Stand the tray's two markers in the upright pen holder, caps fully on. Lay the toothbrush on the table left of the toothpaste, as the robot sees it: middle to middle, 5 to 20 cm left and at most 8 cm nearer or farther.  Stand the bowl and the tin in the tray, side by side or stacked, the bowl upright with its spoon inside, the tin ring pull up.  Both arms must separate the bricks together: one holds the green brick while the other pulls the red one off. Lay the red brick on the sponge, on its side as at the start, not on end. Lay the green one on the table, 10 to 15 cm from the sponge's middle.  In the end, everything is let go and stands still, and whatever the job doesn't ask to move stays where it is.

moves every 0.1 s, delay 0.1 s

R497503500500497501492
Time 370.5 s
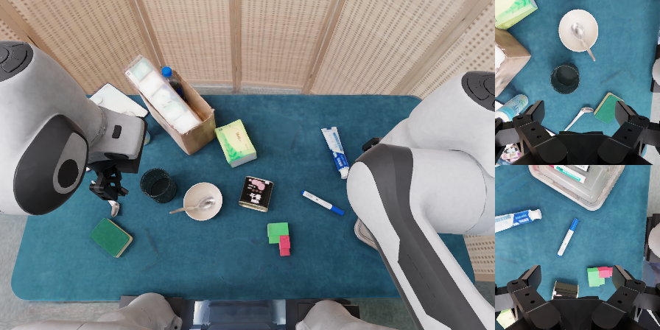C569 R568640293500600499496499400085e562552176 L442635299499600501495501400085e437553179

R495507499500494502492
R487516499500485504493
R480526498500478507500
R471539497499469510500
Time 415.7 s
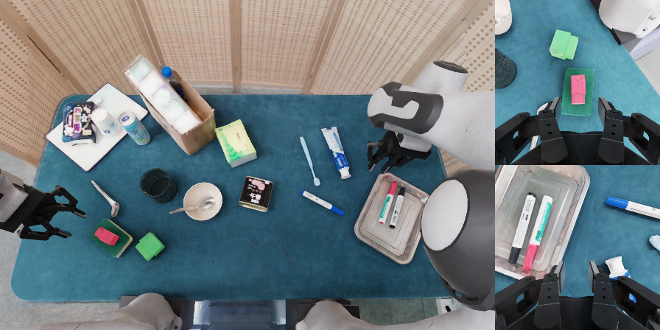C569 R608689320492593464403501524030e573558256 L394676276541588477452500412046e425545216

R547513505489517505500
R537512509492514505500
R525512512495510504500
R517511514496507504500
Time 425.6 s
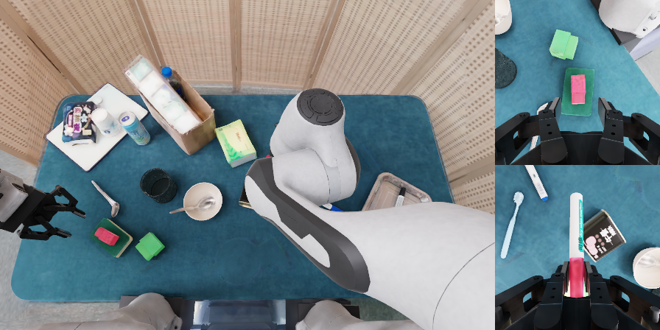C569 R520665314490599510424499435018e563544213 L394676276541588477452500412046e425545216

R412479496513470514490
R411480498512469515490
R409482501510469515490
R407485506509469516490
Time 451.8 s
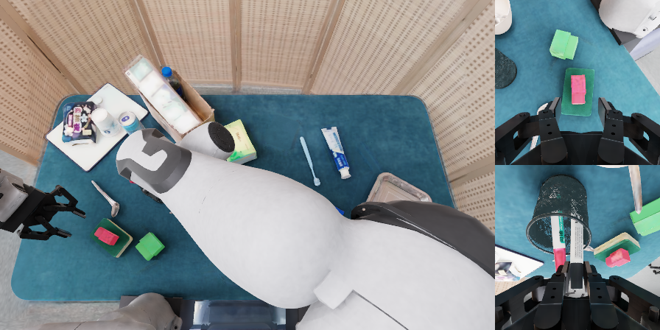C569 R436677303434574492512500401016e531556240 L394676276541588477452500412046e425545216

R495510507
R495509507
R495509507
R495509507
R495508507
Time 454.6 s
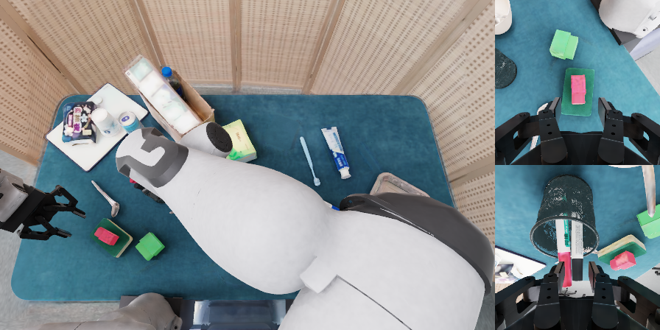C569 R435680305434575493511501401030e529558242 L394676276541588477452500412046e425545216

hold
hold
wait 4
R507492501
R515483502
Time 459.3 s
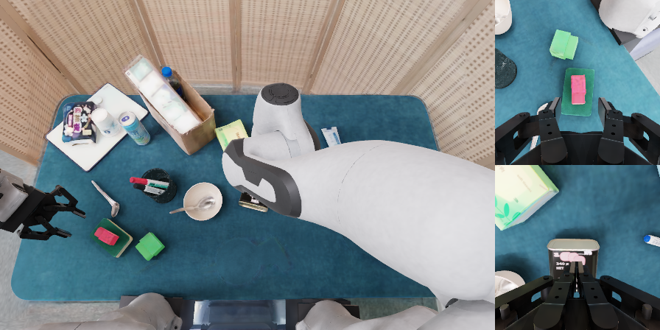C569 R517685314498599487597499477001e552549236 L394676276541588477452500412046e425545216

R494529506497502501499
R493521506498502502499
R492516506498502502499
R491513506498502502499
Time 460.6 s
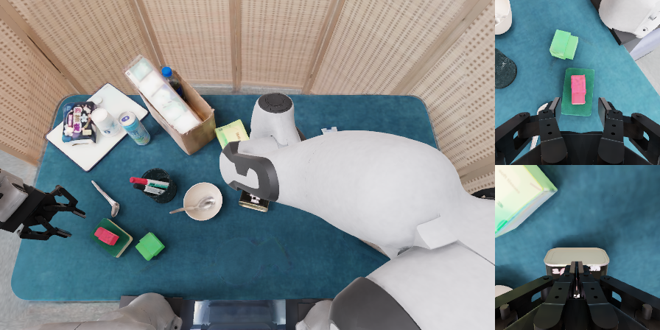C569 R515696316497599484597500475001e546553244 L394676276541588477452500412046e425545216

R501496499
R500496497
R500496496
R500496496
R500496497
R501496497
R501496497
R501496497
R501497497
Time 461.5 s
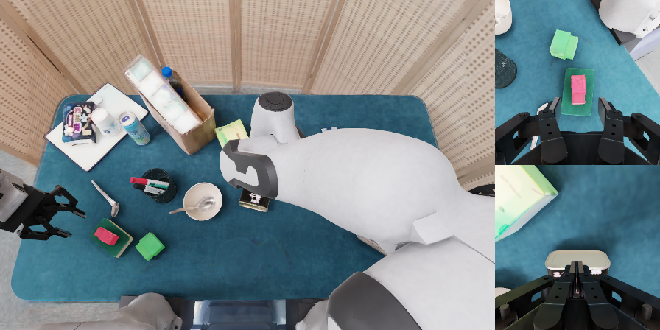C569 R515696317496599485597500475001e546553245 L394676276541588477452500412046e425545216

R501498496
R502499496
R502500496
R502501497
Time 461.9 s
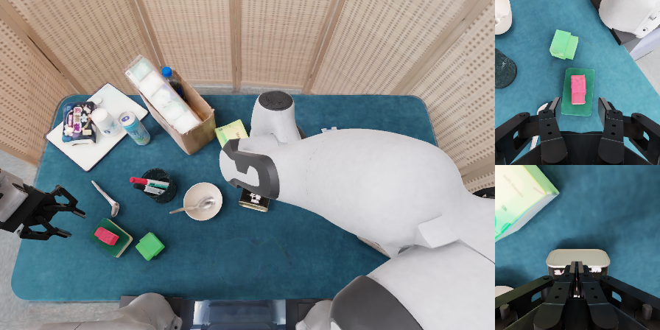C569 R515695316496599485597500475001e546553244 L394676276541588477452500412046e425545216

R501501499
hold
hold
hold
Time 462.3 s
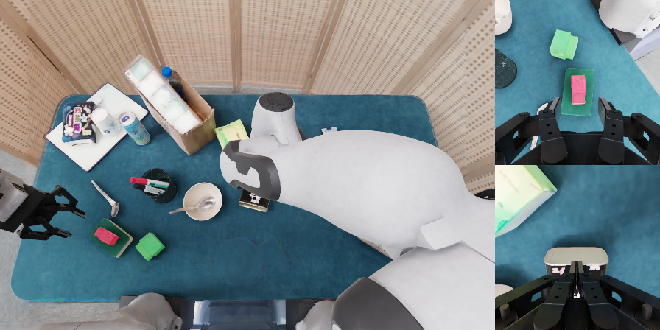C569 R516695315496599484597500475001e547553244 L394676276541588477452500412046e425545216

R500501501
R500502501
R501505501
R501507500
R502512499
R503516498
R504521497
R505525496
R508526510
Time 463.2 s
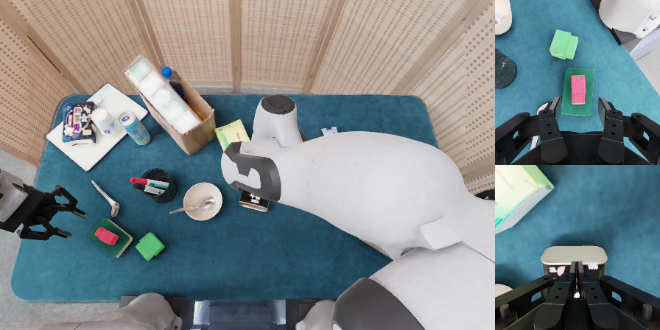C569 R516696314496599484597500475001e547553244 L394676276541588477452500412046e425545216

R512527523
R513527528
R513527532
R511528531
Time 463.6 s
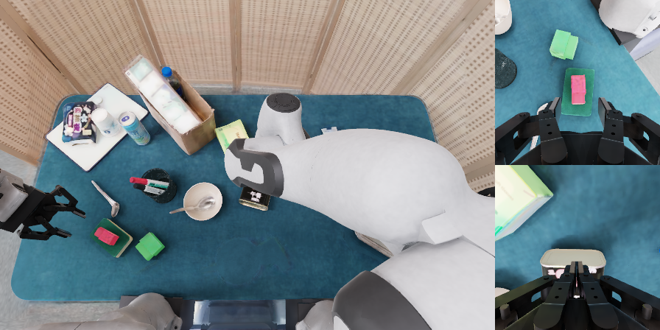C569 R518696317494599485597502475001e547553245 L394676276541588477452500412046e425545216

R509528529499499497499
R506529521498499497499
R504530515498499497499
R503532510498498497499
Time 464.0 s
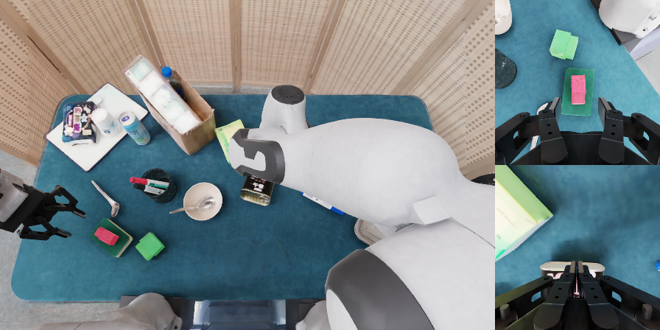C569 R520697324494599487597503474001e547555248 L394676276541588477452500412046e425545216

R502534507497498497499
R501536506497498497499
R501538506497498497499
R501539509497499497499
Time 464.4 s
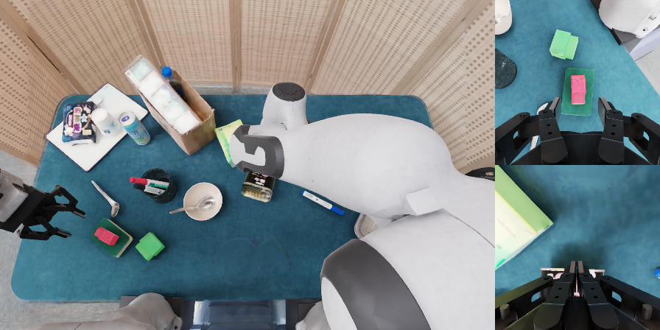C569 R521698326494599487597503474001e546556251 L394676276541588477452500412046e425545216

R501539510497499497499
R501538514497499498499
R500533520498499498499
R498518529
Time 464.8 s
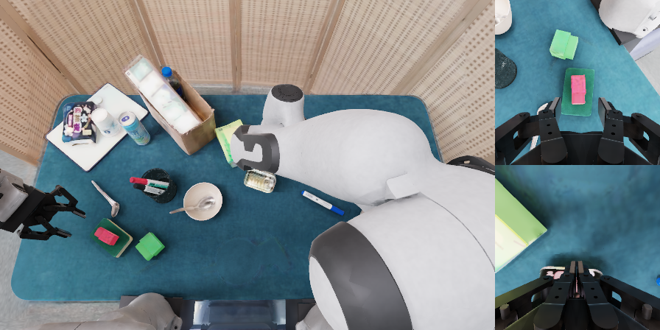C569 R522703327496599485597500474001e545559254 L394676276541588477452500412046e425545216

R497504536
R496488538
R497476536
R499482527
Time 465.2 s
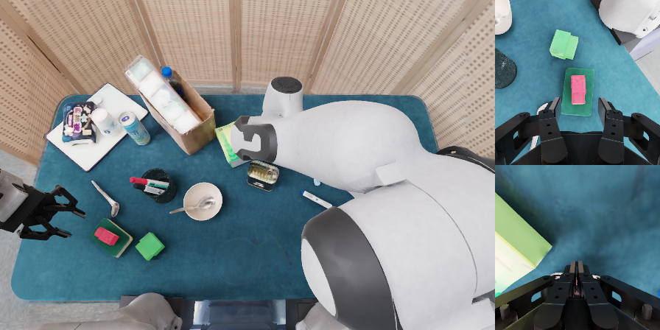C569 R522702334495599485596501474001e544561258 L394676276541588477452500412046e425545216

R501491518499498498499
R503499509499498498499
R504504505499497497499
R504505504499497497499
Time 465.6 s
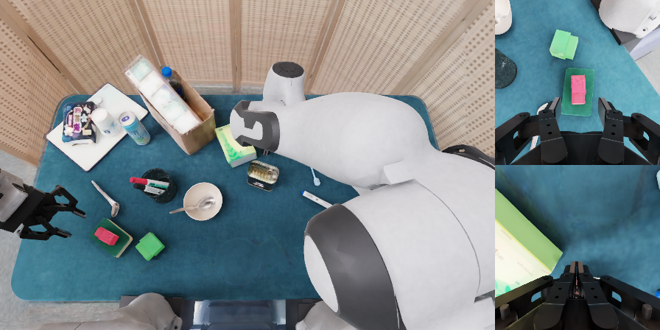C569 R521698339493599485596502473001e544561258 L394676276541588477452500412046e425545216

R504504504499498497499
R503504505499498497499
R503504506
R502505506
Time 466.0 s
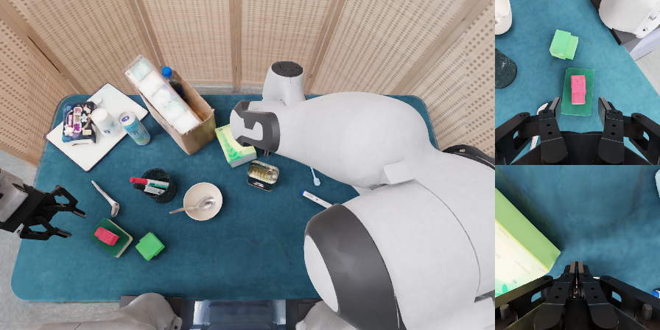C569 R521698339495599484597501475001e544561258 L394676276541588477452500412046e425545216

R501505504
R500505502
R499503501
hold
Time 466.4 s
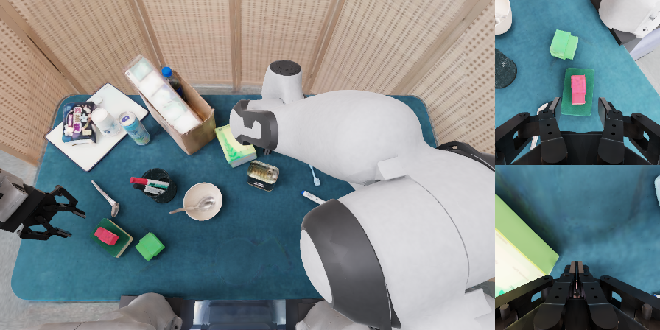C569 R522699340496599484597500476001e544563259 L394676276541588477452500412046e425545216

R499498500
R499498499
R499498499
R499498498
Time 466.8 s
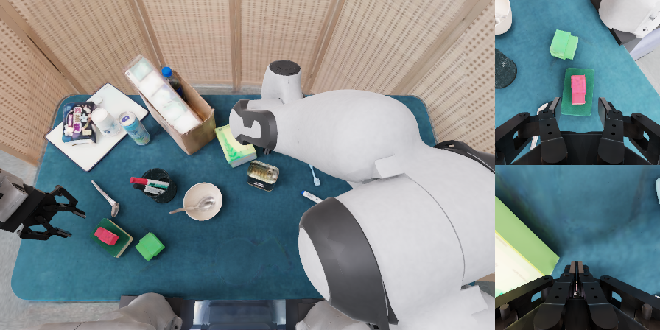C569 R522699340497599484597499476001e544563260 L394676276541588477452500412046e425545216

R499498498
R499498498
R499498498
R499498498
R499498498
R499498498
R499498498
R499498498
R500498498
R500498498
R501498498
R501499498
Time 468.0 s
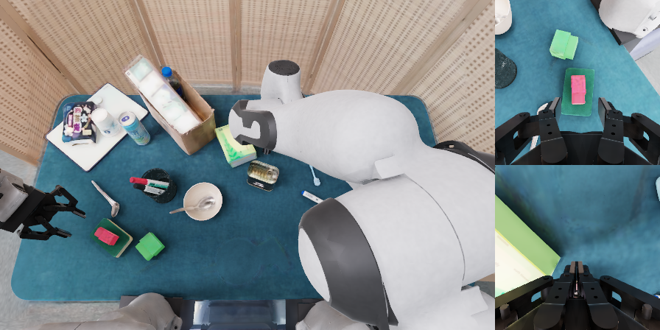C569 R522699340497599484597499475001e544563260 L394676276541588477452500412046e425545216

R501500498
R501500498
R501501498
R501487498
R501474499
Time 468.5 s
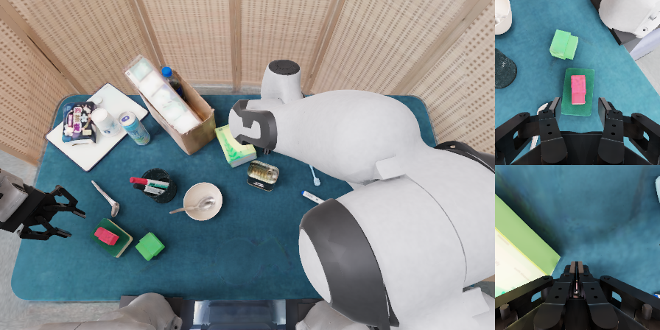C569 R522699340497599484597499476001e544562259 L394676276541588477452500412046e425545216

R499456495500490501499
R497443491500480501499
R494452485499467501540
R491467480499459502540
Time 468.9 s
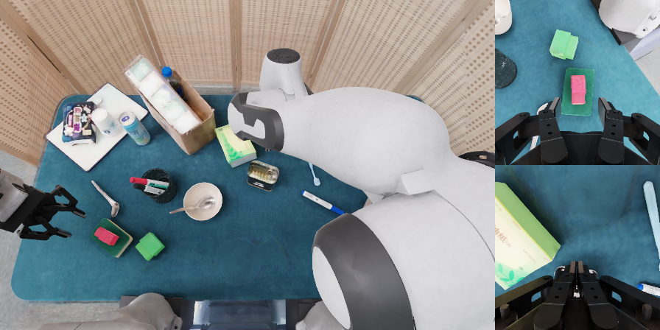C569 R522690339499599483598498482001e546559255 L394676276541588477452500412046e425545216

R489485477498453502540
R490497476497451501540
R490501476497450501540
R490501478497450501535
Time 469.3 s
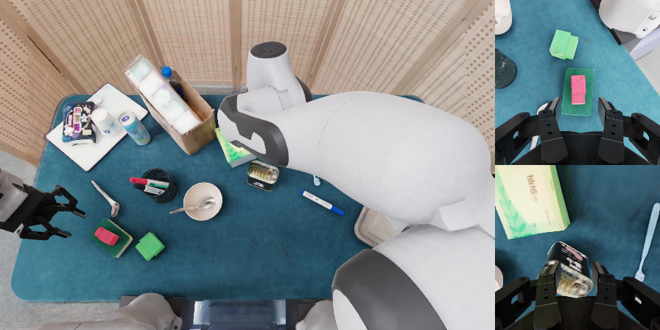C569 R519680333506598483597498524039e548554248 L394676276541588477452500412046e425545216

R490498478497450500523
R490496478498450500512
R491495479498453500500
R491495480498455501500
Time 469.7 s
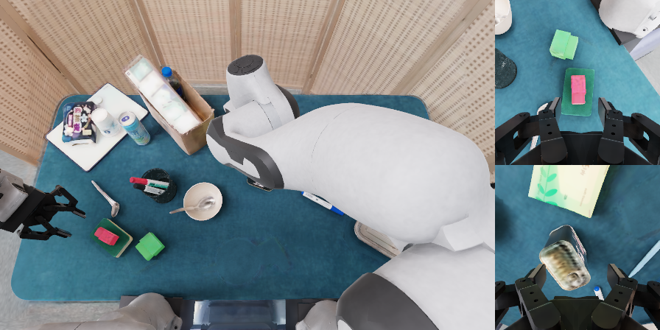C569 R516680326517598486570498571074e548553245 L394676276541588477452500412046e425545216

R492496484499462501500
R493497488499468502500
R494499493500476502500
R495500496500481502500
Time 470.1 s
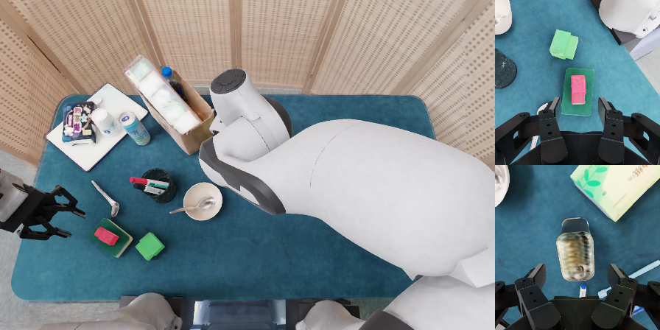C569 R514679320523597490540500592074e548551240 L394676276541588477452500412046e425545216

R496501499500485502500
R496501500500488502500
R496501501500492502500
R496501502501494503500
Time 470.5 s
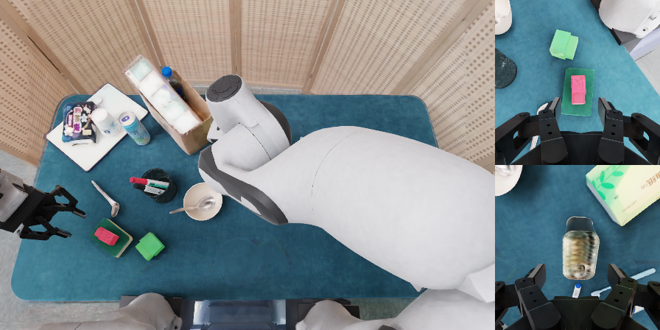C569 R514678319524597493530500596074e549550238 L394676276541588477452500412046e425545216

R496501502501495503500
R496501502501496503500
R497501502500496502500
R497501502500497502500
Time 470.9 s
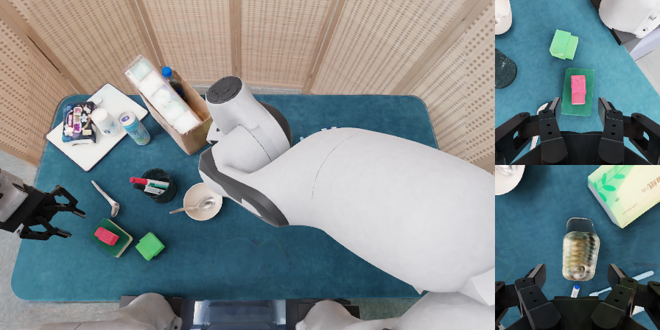C569 R514678319523597494527500596074e549550238 L394676276541588477452500412046e425545216

R498501501
hold
hold
hold
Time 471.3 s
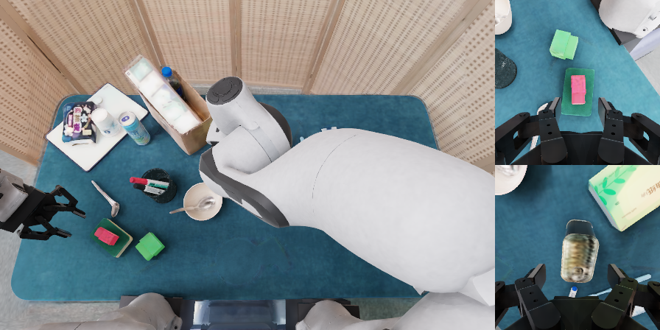C569 R513679320523597495524500597074e549550238 L394676276541588477452500412046e425545216

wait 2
R503508500500504501500
R506517500500507501500
R509529500499509501500
R512540500499511500500
R509543501499510500500
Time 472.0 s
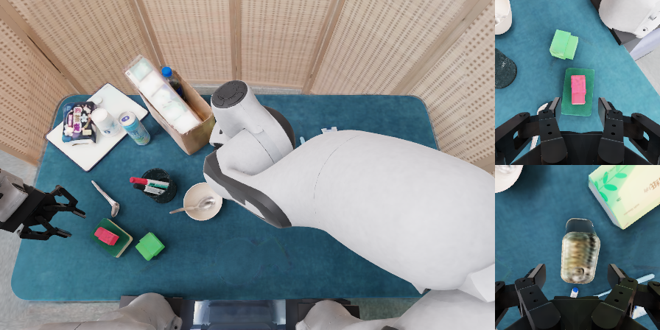C569 R515681319522597495527499596074e549550239 L394676276541588477452500412046e425545216

R507542502499509500500
R504535503499506500500
R502528504499505499500
R501521505500504499500
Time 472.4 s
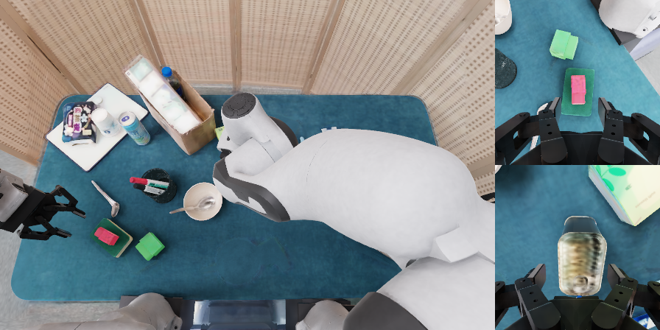C569 R518691318521598493531500595074e548552243 L394676276541588477452500412046e425545216

R500517505500504499500
R500513505500504499500
R500511505500504499500
R500510505500504499500
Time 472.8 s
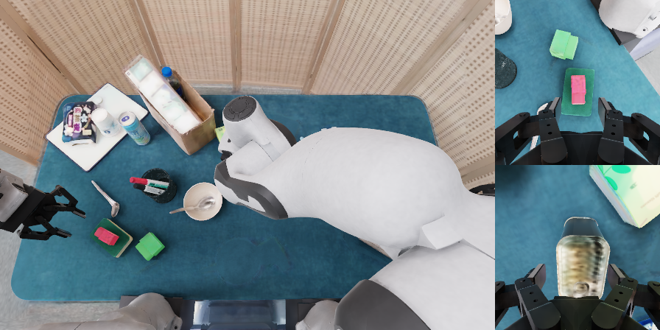C569 R518693318520598492532501595074e547553245 L394676276541588477452500412046e425545216

R500510505500504499500
R500510505500503499500
R500510505500503499500
R500509505
R500507506
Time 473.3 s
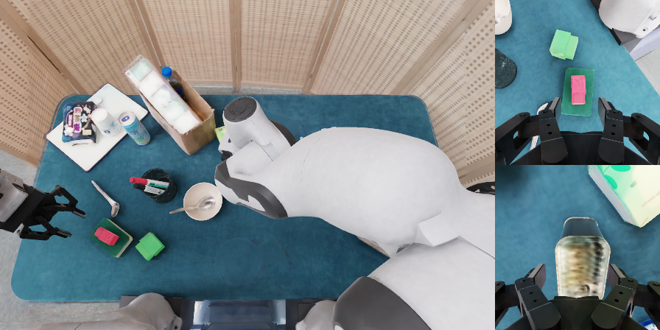C569 R518694318520598492533501594074e547553245 L394676276541588477452500412046e425545216

R499503506
R498500506
R499498504
R500498502
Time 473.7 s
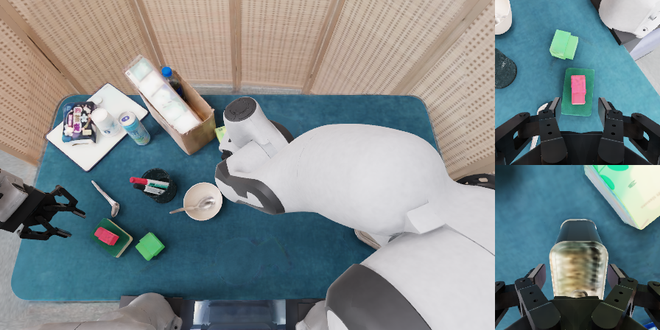C569 R518696319520598492535501594074e546555247 L394676276541588477452500412046e425545216

R501498500
R501498498
R502499498
R501499498
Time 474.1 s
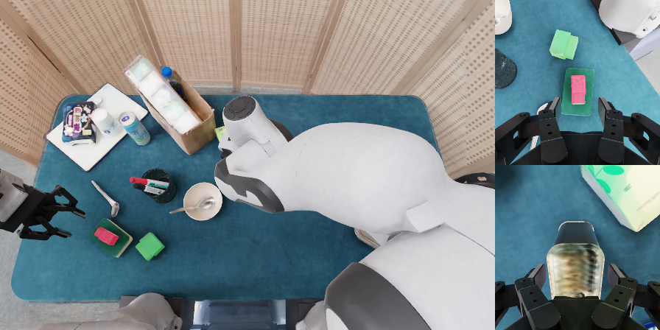C569 R518696320520598492534500594074e546555248 L394676276541588477452500412046e425545216

R501499498
R501499498
R500499498
hold
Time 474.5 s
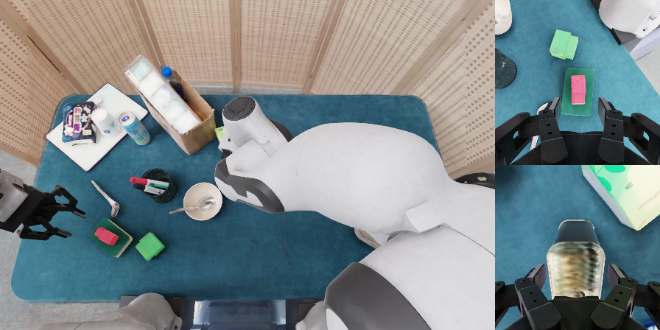C569 R518696319521597492534500594074e546555248 L394676276541588477452500412046e425545216

hold
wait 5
R501498500500500500460
R501498500500500500460
R501498500500500500460
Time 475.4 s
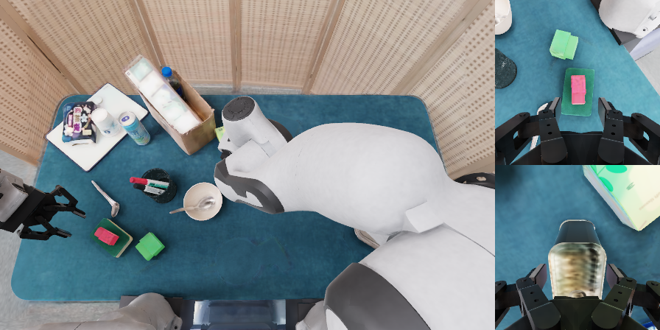C569 R518696319521597492534501594064e546555248 L394676276541588477452500412046e425545216

R500498500500500500460
R500499500500500500460
R500499500500500500460
R500499500500500500460
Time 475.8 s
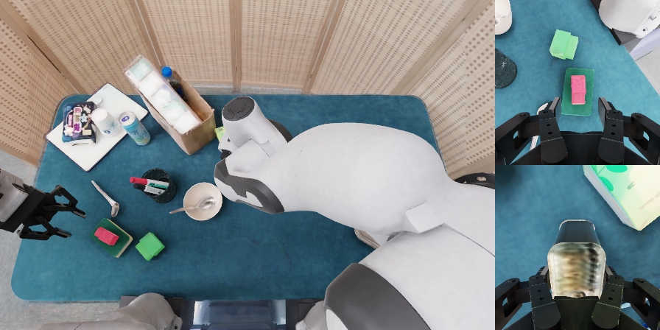C569 R518696319521597492534501594054e546555248 L394676276541588477452500412046e425545216

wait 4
R500487500
R500475500
R508454497501501501490
R515436495501502501490
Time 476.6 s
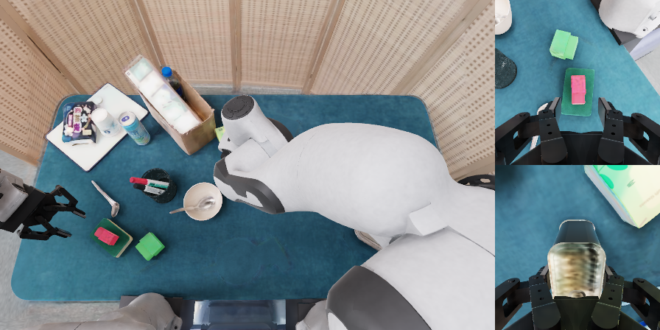C569 R518695319522597491534501594054e546554247 L394676276541588477452500412046e425545216

R538439484501505502490
R557449472501507502490
R573466461500508503490
R581479454500508504490
